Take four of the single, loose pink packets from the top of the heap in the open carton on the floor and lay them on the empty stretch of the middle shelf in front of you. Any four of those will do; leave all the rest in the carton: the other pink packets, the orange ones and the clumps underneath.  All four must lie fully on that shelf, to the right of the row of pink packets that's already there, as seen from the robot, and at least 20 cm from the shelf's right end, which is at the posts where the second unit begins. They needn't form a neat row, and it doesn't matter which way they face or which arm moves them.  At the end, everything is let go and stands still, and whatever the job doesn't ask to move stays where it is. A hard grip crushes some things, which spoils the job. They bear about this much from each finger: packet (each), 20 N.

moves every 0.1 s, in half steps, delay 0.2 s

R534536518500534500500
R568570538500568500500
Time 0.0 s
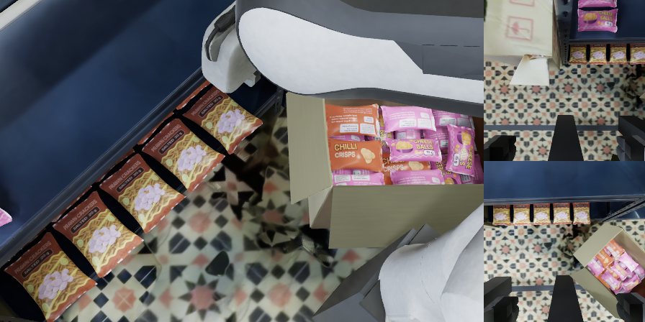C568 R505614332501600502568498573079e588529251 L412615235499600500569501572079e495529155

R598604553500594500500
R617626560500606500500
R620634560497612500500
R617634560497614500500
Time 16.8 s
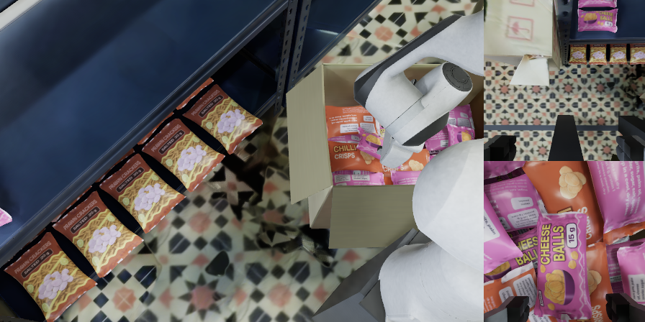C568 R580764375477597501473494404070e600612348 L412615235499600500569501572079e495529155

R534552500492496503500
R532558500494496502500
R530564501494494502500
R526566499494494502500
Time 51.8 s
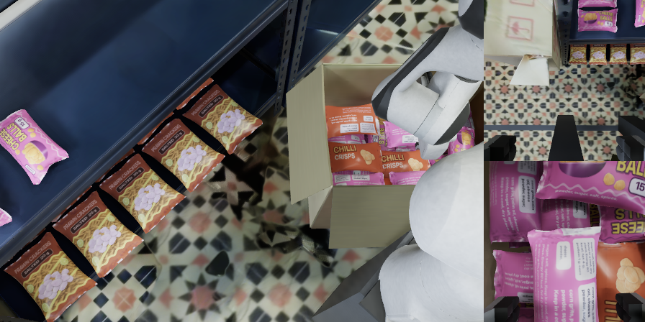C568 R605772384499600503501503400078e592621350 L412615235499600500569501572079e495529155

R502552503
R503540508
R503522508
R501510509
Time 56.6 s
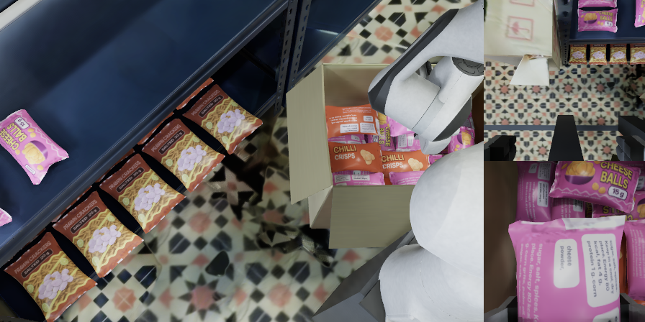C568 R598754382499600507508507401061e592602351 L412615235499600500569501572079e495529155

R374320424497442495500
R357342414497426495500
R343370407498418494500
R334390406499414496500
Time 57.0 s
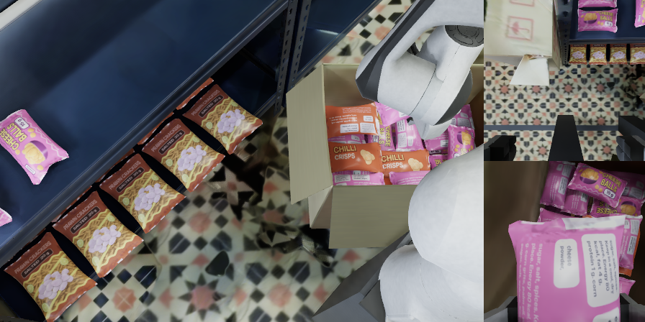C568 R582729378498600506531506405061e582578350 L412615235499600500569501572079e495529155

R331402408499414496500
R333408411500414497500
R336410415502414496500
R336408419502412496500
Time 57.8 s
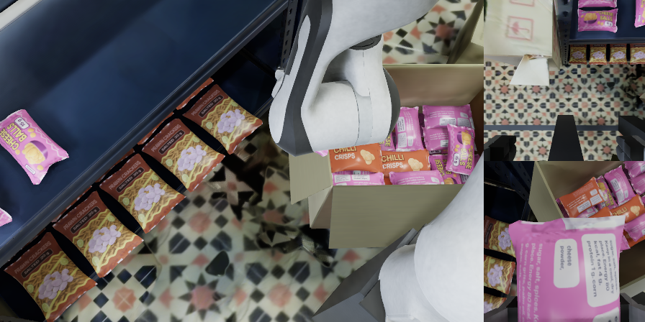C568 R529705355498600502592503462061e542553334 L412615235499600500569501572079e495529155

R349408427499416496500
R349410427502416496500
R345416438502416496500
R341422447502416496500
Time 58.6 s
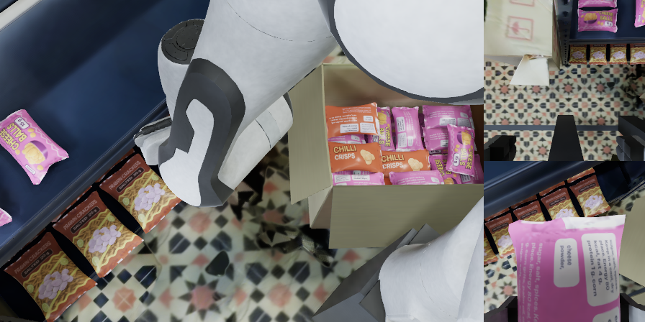C568 R476683333499600499589501545061e525537301 L412615235499600500569501572079e495529155

R325498561503464498500
R325520573504468495500
R336536583504474495500
R346544590504480495500
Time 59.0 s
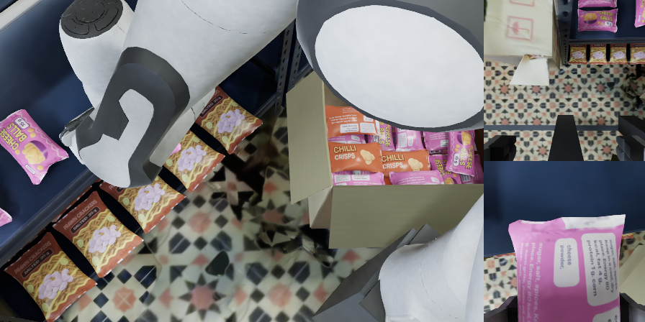C568 R450675336498600499576502565061e520540299 L412615235499600500569501572079e495529155

R371548592504486495500
R391550593505492497500
R426556576505496497500
R454562564507498495500
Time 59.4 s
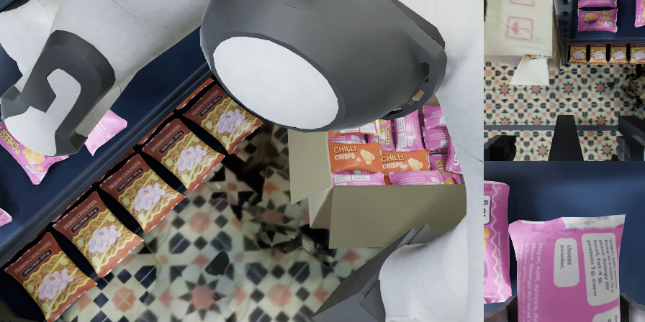C568 R428677345499600498570502572061e510552305 L412615235499600500569501572079e495529155

R480560545507498495500
R495556535507498495500
R502538528507498495500
R504522527508498497500
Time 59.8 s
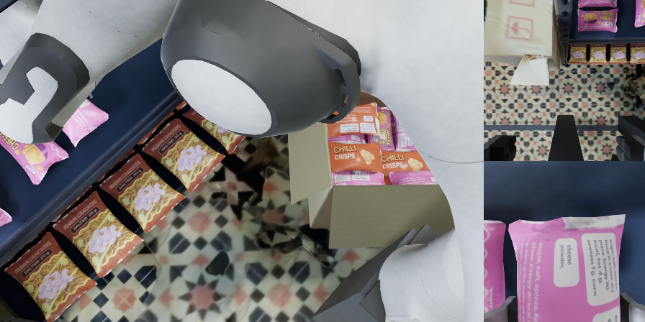C568 R420684351499600497569503572061e504562309 L412615235499600500569501572079e495529155

R504510527508498497517
R506506525508498497517
R507506524508498497511
R509508523508498497500
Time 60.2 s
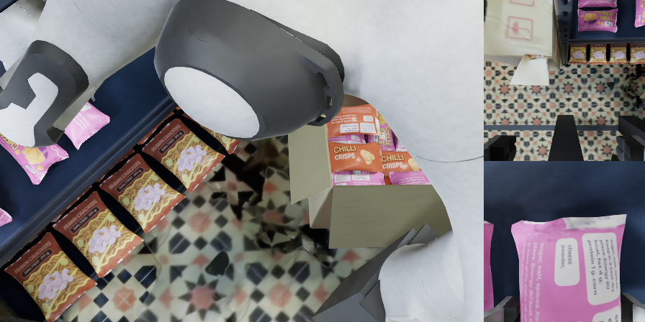C568 R419687351500600497569502572072e502564310 L412615235499600500569501572079e495529155

R509508520506500498500
R506508515
R500506507
R497504502
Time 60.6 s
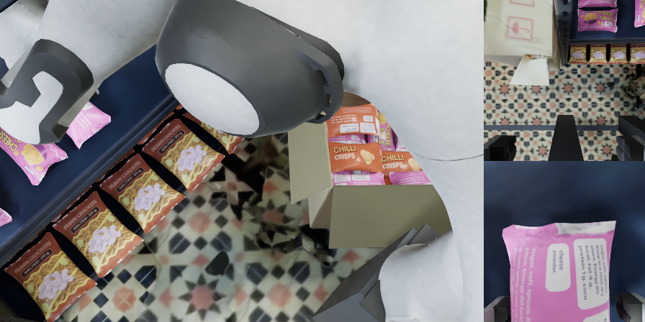C568 R420687354501600499568500574078e502565310 L412615235499600500569501572079e495529155

R494502499
R495500496
R497498495
R497498495
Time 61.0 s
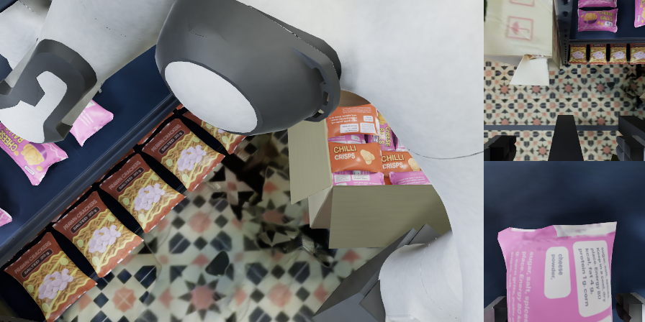C568 R421688355501600500569499573078e502565311 L412615235499600500569501572079e495529155

R499498496
hold
hold
hold
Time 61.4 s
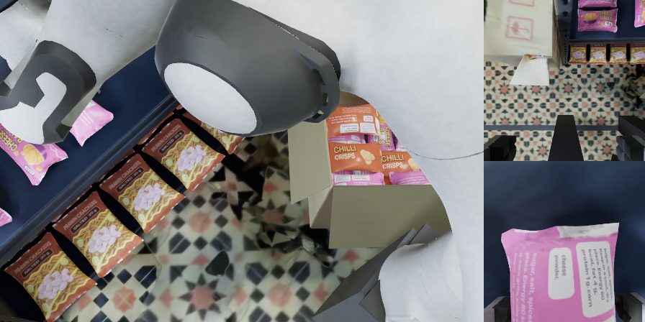C568 R420688355501600500569499573078e502565311 L412615235499600500569501572079e495529155

hold
R503478498
R507458495
R524446478
R541438461
R576446437
R605456420
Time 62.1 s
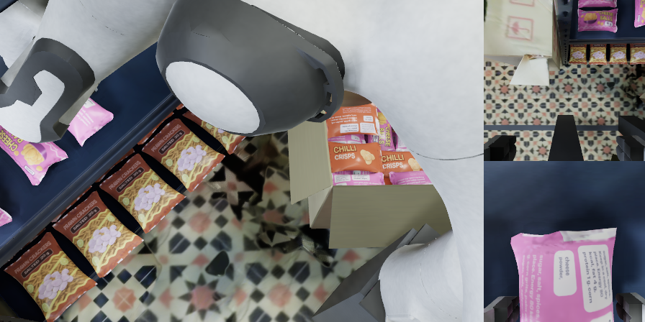C568 R419685354500600501569500573078e503563310 L412615235499600500569501572079e495529155

R643468415498506497500
R675474415495512496500
R700478424492518496495
R712480430492522496495
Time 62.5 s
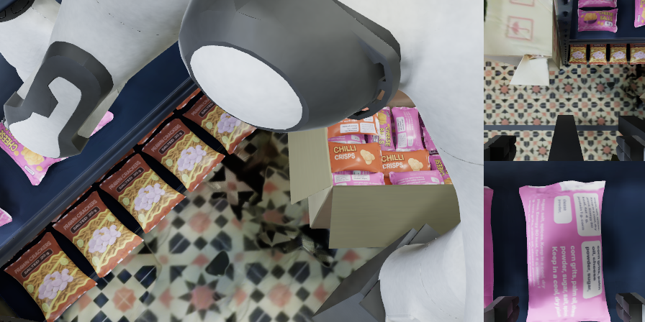C568 R430682346500600500569500572078e508554306 L412615235499600500569501572079e495529155

R719486447491524497495
R719494457490526500500
R714508475490528500495
R712520489490526500495
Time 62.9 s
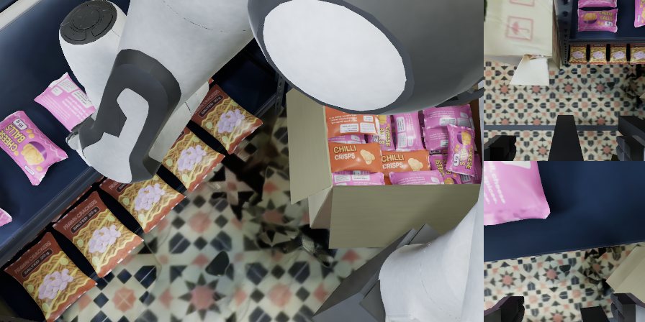C568 R457683337503600497576499565070e518543304 L412615235499600500569501572079e495529155

R704532506489526498495
R696542519489524498500
R689548527490524500500
R683554531490524500500
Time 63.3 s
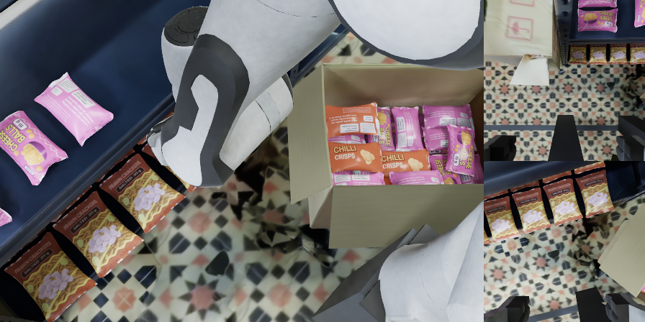C568 R487688337504600492584500554061e527539307 L412615235499600500569501572079e495529155

R680564531490526500495
R678574532489526498495
R675578531487526499495
R674582530487526499500
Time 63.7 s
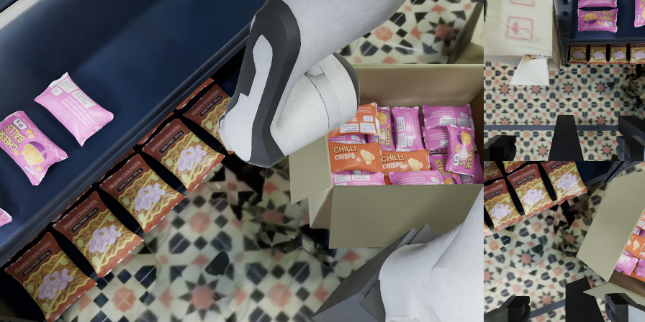C568 R514695343504599488591501542056e536541318 L412615235499600500569501572079e495529155

R674582533489526498496
R674582537489524498500
R672582541491524497495
R672584544491522497500
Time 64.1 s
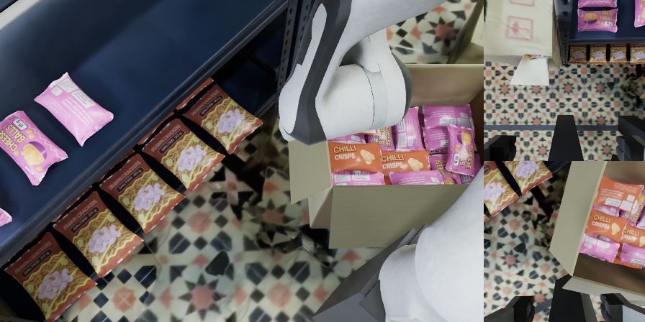C568 R540705348503598482596502528050e547549332 L412615235499600500569501572079e495529155

R671588539489522498500
R670592535489522498500
R660606520487520499496
R652616509487520499500
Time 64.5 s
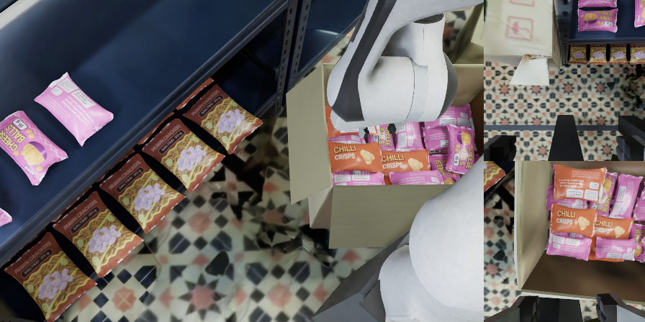C568 R565715355502598478599501514046e561558343 L412615235499600500569501572079e495529155

R628628489490512500500
R608636476493504500500
R585644461
R571648451
